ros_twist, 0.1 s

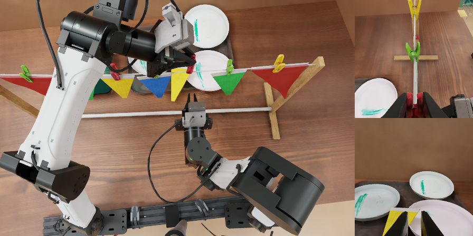R 333 -62 184, 100 -2 1, -2 -100 7, 12. L 348 -47 372, 1 -86 -51, -100 0 -1, 15. Camera 50 -6 853, 32 -2 -95, -5 -100 0

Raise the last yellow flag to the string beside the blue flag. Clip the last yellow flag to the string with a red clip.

right_twist: {linear: {x: -0.012, y: 0.009, z: -0.025}, angular: {x: 0.02, y: 0.12, z: -0.02}}
right_gripper: {position: 0.050}
left_twist: {linear: {x: 0.000, y: 0.000, z: 0.000}, angular: {x: 0.00, y: 0.00, z: 0.00}}
left_gripper: {position: 0.000}
